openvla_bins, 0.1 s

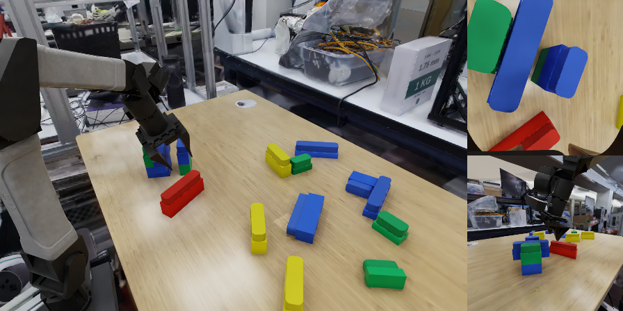R -136 11 740, 27 59 76, 82 -56 14, 57. Camera 514, -5 -83 -55

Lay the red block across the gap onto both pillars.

128 132 126 136 135 136 183
